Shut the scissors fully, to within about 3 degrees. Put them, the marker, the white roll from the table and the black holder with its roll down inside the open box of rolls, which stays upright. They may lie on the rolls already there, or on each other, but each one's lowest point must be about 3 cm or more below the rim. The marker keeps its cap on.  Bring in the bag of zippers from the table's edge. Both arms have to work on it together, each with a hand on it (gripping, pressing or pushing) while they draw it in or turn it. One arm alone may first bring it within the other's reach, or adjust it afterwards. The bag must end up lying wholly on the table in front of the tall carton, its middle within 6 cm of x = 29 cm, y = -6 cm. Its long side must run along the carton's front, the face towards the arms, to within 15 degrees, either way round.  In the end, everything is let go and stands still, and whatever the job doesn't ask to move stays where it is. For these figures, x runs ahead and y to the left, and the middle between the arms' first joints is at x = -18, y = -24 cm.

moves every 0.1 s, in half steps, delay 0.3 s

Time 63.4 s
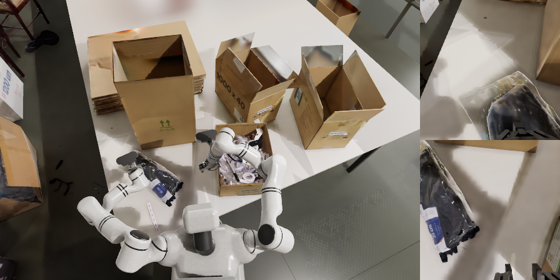C559 R487783377476597506590521537030e551723352 L394816399470579553587501549000e385740314

R436532472496514506495 L509512491
R436530472495514508500 L509512491
R438530472495514508494 L509512491
R436532472496514506494 L509512491
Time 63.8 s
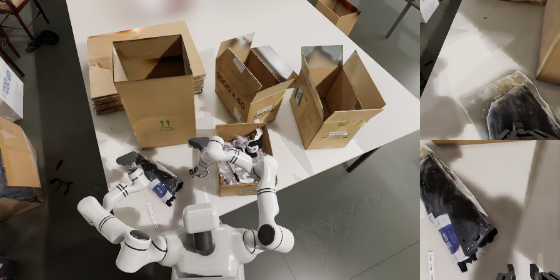C559 R474789371472596505593526525023e545727352 L394816399470579553587501549000e385740314

R436532472496514506500e457534487 L509512491
R436532472495514508495e457534483 L509512491
R436532470493514508495 L509512491
R438532472494514506500 L509512491
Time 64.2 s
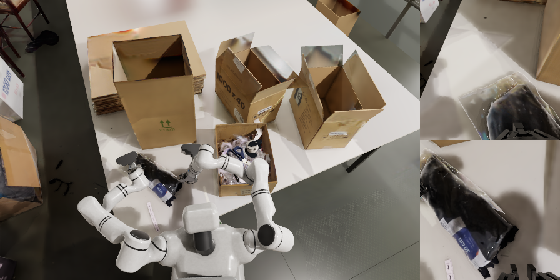C559 R462795366468595506594531512018e537732350 L394816399470579553587501549000e385740314

R438532472496514506495 L509512491
R438532470495516508500 L509512491
R438532470495516508500 L509512491
R438532472496514506500 L509512491
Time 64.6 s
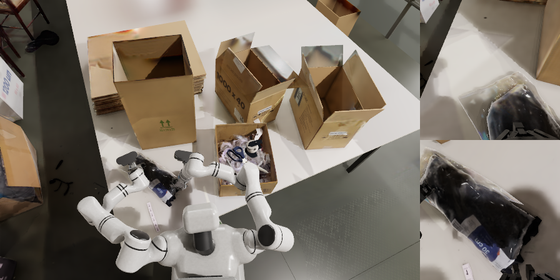C559 R449802361464593506593536499012e529737346 L394816399470579553587501549000e385740314

R436530472494514506500 L509512491
R436530470493514508500e461496481 L509512491
R442540472495514508491e467498482 L509512491
R447546477498512506491 L509512491
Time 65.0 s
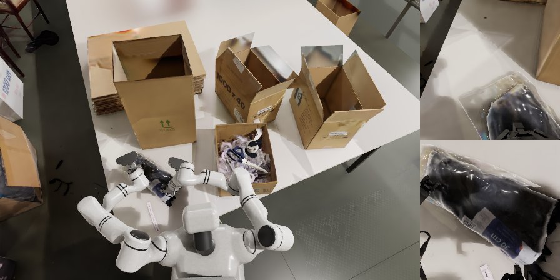C559 R437808356461592507591540486009e521740342 L394816399470579553587501549000e385740314

R451550477498512504500 L509512491
R471550482498506502500 L509512491
R491550491e493506491 L509512491
R500532500e500494502 L509512491
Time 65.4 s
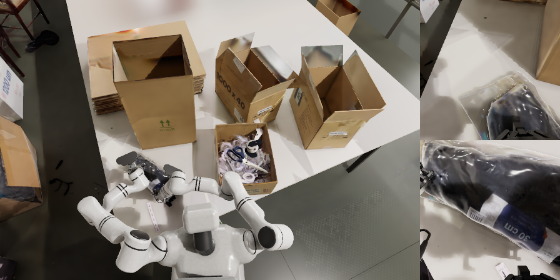C559 R426817351457590509586543474000e514741338 L394816399470579553587501549000e385740314

R498510502 L509512491
R507498520 L509512491
R522500535 L509512491
R546500537502498498500 L521510481494504496500
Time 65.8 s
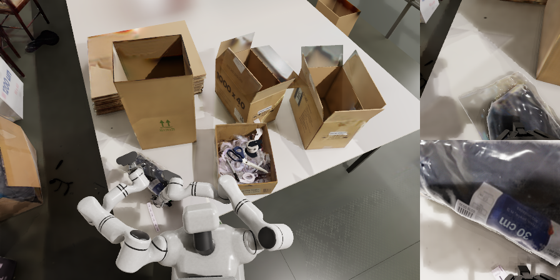C559 R425823350457590508586543474000e513743336 L394816399470579553587501549000e385740314

R563500524502496494500e548484537 L534510474492506495500
R570502527505496490500e546476535 L540510473492506495500
R568498536507496490500 L538512472492506495500
R566500538505496490500 L538512474492506495500
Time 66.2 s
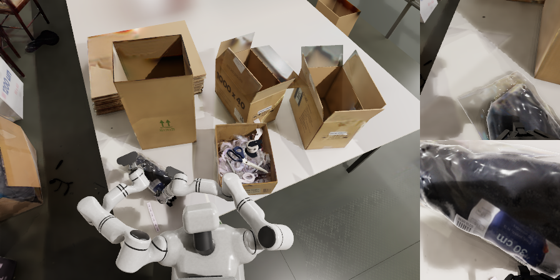C559 R432824354459591507588542476000e518742340 L397816398472580553589500546000e385740314

R568502538505496490500 L538512474490506495500
R566502540505498490500 L540514477490506495500
R563502542505496488500 L539514479490506497500
R559502546505496488500 L537514480490506497500
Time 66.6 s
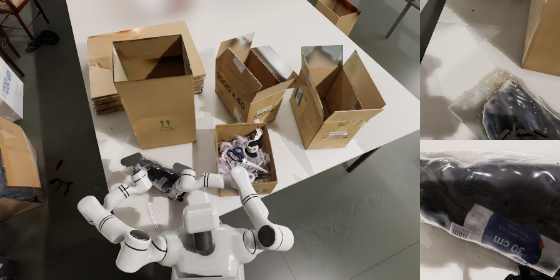C559 R445823360464593509591537481000e526739345 L403815395475582552590500543000e386740315

R555502550505496490500 L537512480490508495500
R553504554505498490500 L537512482490508495500
R551504555505498490500 L535514484492506495500e511510509
R545502555505496488500 L533514486492506495500e511510509
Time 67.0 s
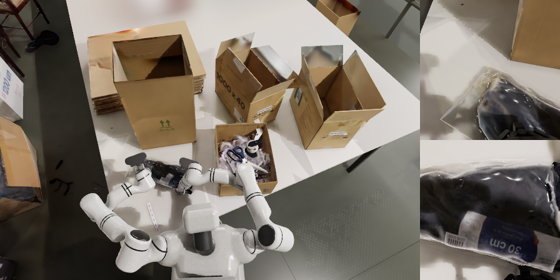C559 R455823368470595510594531486000e531737347 L409816394478584550592501539000e387740317

R540500557505498488500 L531514488490506495500
R532500558505498490500 L527512488490506495500
R526500558505496490500 L525512490490506495500
R517474519504498494500 L513480489494502498514
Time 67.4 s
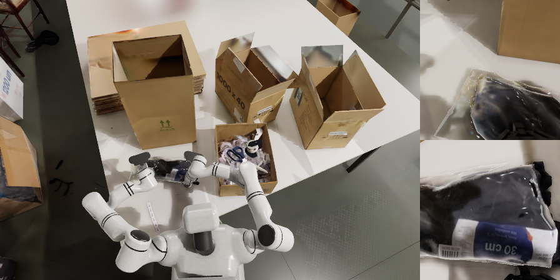C559 R464824379477596512596525489000e531735348 L415816393482586548594501534000e389740319

R509448481 L501448488496500498510
R514418471502498500516 L472410494502500500521
R525402480502500500516 L451398487502500502514
R531392484502498500530 L431400480502498504523
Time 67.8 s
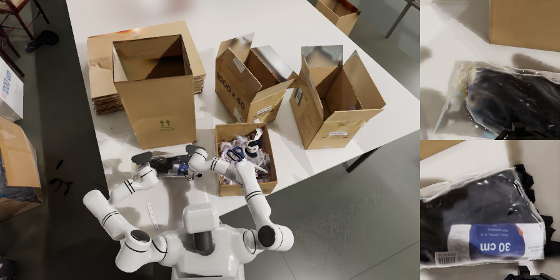C559 R467819382480597514597521491000e532730349 L418813390486589544595500532010e388736319

R535390484502498500521 L419406475502498502516e455446445
R543392489502500500530 L408414470502498502523e456452433
R547396489502500498520e538456502 L404424468502496502515
R530440498502500498511e520480501 L437458478500496504508
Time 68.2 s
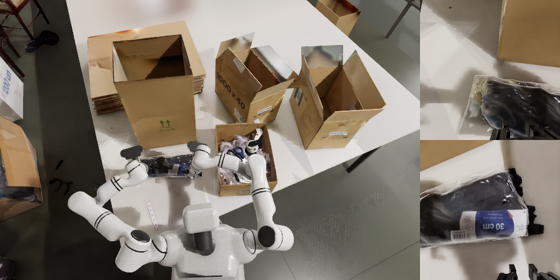C559 R473798377480597513597521491031e540721352 L409793387487588545595499530036e381725313

R510484503 L472486492
L496498498
L496496502
L496498502
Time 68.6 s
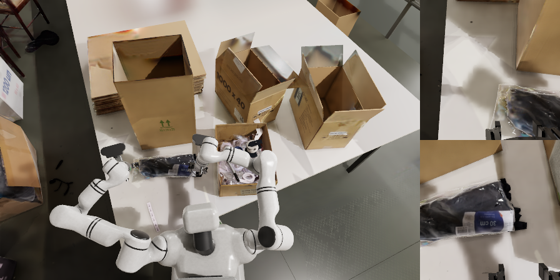C559 R478784376480597514597521491051e544714352 L397784382485588545595500531051e376719305

L496498502
hold
hold
hold
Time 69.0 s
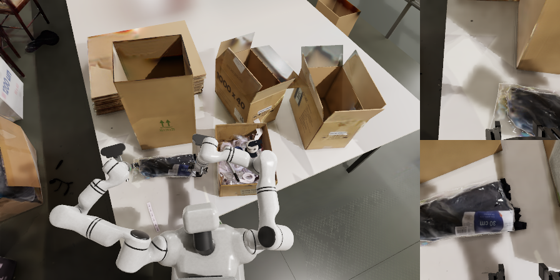C559 R478784376480597514597521491051e544714352 L397784382485588545595500532051e376719305

hold
hold
hold
hold
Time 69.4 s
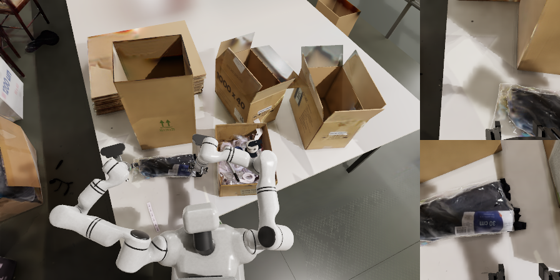C559 R479785376480597514597521491051e544714352 L397784382485588545595500532051e376718304

hold
hold
hold
hold
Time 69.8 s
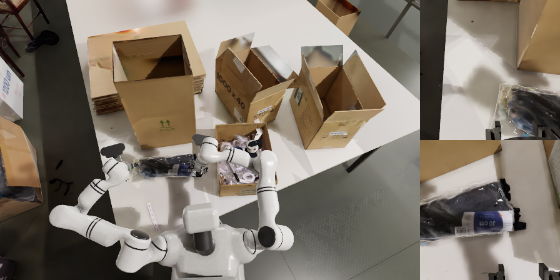C559 R479785376480597514597521491051e544714352 L397784382485588545595500532051e376718304

done
